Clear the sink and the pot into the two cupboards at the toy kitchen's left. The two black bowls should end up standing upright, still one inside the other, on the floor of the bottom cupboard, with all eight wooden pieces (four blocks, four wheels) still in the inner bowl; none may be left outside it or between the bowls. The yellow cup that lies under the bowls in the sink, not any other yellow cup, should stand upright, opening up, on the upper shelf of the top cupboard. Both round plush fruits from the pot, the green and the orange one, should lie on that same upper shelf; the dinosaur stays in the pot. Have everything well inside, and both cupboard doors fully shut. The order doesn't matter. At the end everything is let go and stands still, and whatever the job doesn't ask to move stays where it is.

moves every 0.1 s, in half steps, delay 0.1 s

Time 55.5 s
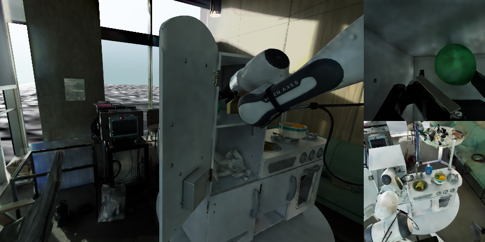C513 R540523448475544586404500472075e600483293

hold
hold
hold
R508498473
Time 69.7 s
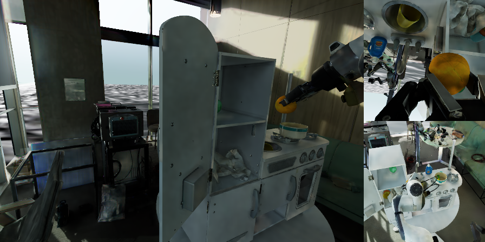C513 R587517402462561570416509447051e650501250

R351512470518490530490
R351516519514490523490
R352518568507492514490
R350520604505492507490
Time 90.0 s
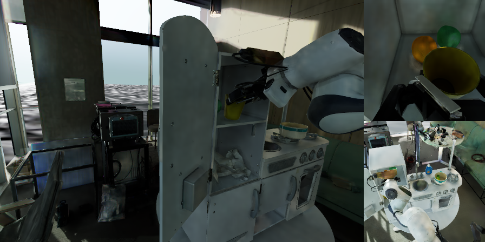C513 R548519412459547578589500546074e649488278

R493500523497500495514
R494500519499500496513
R494500517499500496513
R496500518499500496506
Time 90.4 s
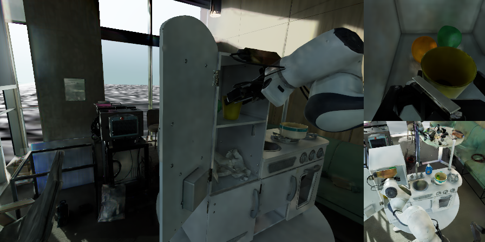C513 R547519413460548578589500546084e649487280

R497496516
R498494512
R499496506
hold
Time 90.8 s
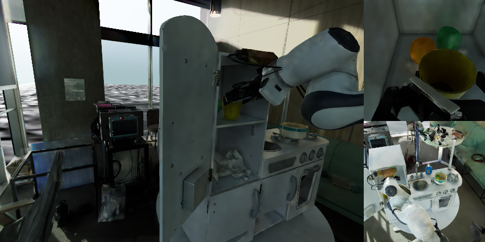C513 R547519415460549578589499546086e647486281

hold
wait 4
R510494471
R517490444
R533480409
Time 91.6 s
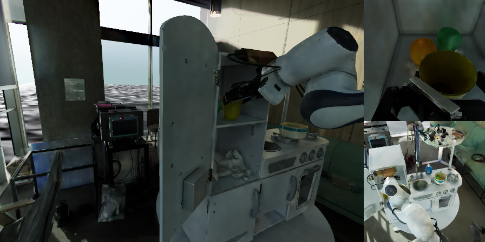C513 R547519415461549578589499546086e648487280

R547476381
R556458354
R562446335
R554428325
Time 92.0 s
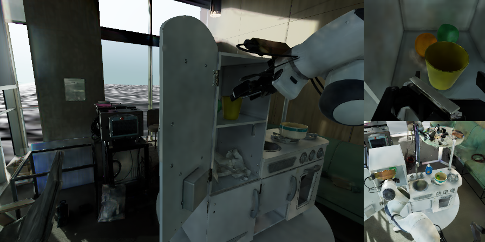C513 R551513402462550578589499545086e658494272

R544418323501496504500
R516412342501494506486
R490410365500494508486
R454404395500494510470
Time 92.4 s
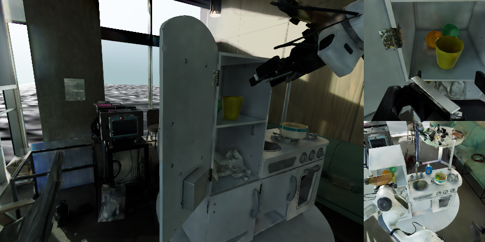C513 R555500377459549576588501547078e672508264

R426394420498492510479
R403384435498494512461
R385380444495494513470
R373378450493496515460
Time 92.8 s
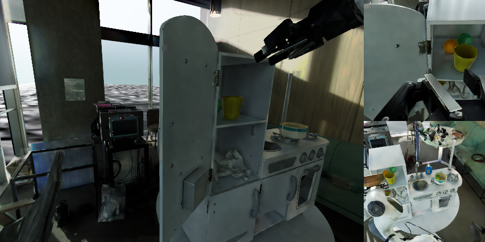C513 R547485362451546574585505553050e673508265

R366378455493496515468
R360388474493496513463
R354398493493498513473
R342422533494502509482
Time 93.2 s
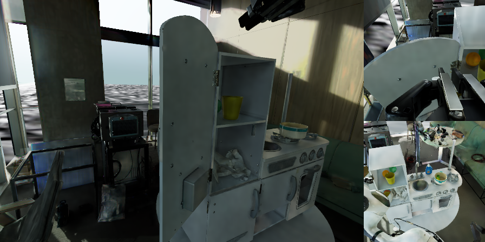C513 R530468354444544570581511558014e664498271

R330440566494504507491
R332458586495504505500
R337466598497506505500
R370488588494508501500
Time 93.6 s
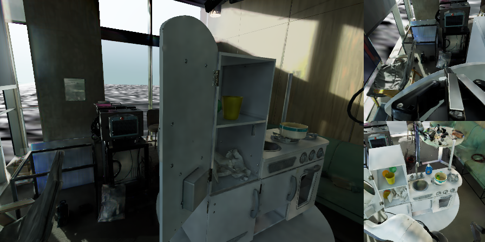C513 R509461359442546568580514559000e648487278

R399506574490508498500
R442534543483506493500
R480556520476506485500
R521548488480504488500
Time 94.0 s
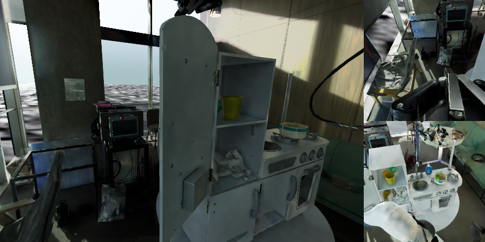C513 R495465367445552565581514557000e634482286

R549530461487500491500
R573514441495498495500
R594514431
R611514437498500498500
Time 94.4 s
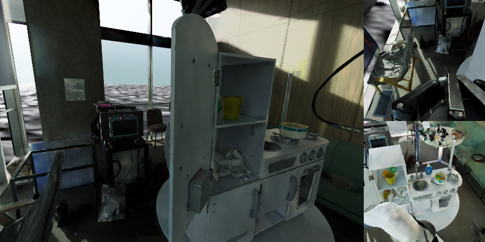C513 R500469362448559561581514556000e636483285

R621514447498504500500
R628516463498508500500
R629520475498510500500
R626520493500514500500
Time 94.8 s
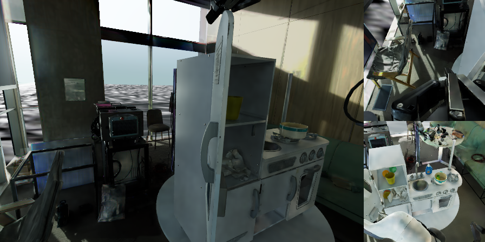C513 R516468354449561561582514555000e648487279

R625518507500518500500
R621518527500522500500
R618516540500526500500
R609514557502530498500
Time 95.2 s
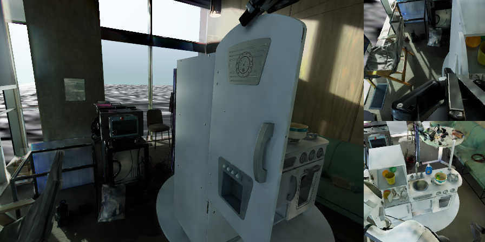C513 R533470353453562563586515549000e658493274

R603512566502534498500
R591512576504536499500
R582512580504536499500
R569512581504534501500
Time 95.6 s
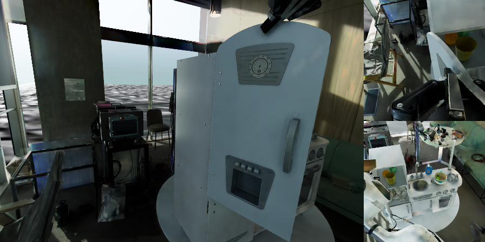C513 R546471360462564567591514539000e661496270

R561512580504534501500
R552512578504532503500
R542510576502530502500
R532508574502526500500
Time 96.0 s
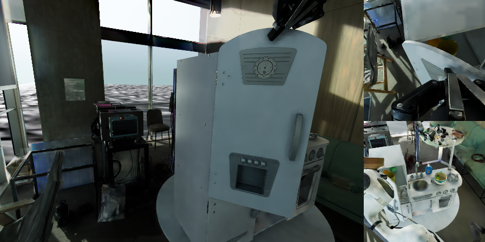C513 R554473369470565570595513528000e659496268

R524504574504524501500
R518500571504522501500
R513494568505520503500
R509490567505518503500
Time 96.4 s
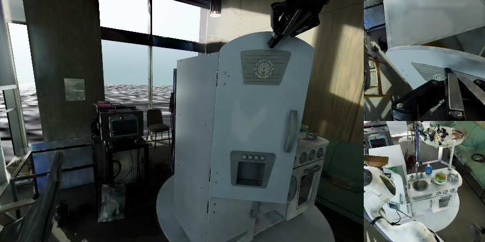C513 R558476376477566571597512520000e657494268

R505488564507518504500
R504488562507516504500
R503488558507516504500
R501488555507514504500
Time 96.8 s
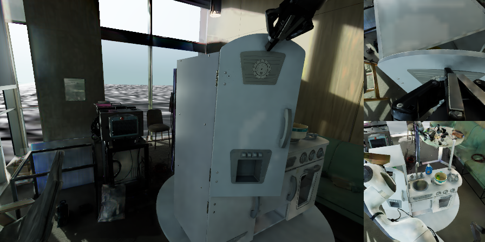C513 R559477382480567572598512516000e654493269

R499486553507514504500
R499486553507512504500
R499486553507512506500
R498486551507512506500
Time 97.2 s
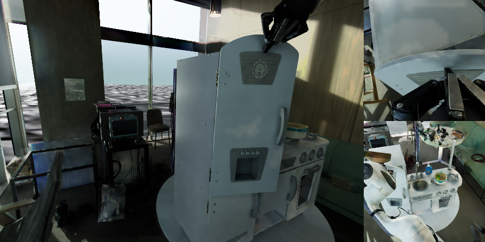C513 R559477386482567572598512514000e652491271

R498486549507512504500
R499486547507510504500
R497486546507510504500
R497486546507510504500
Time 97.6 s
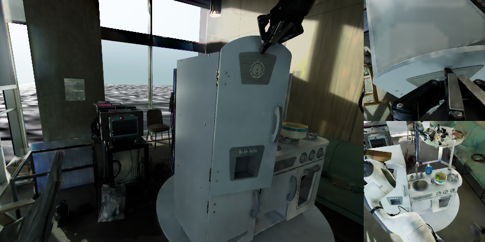C513 R558477389482567572598512513000e650490272

R497486544507510504500
R498486540507510504500
R501486535507510504500
R502484531507510504500
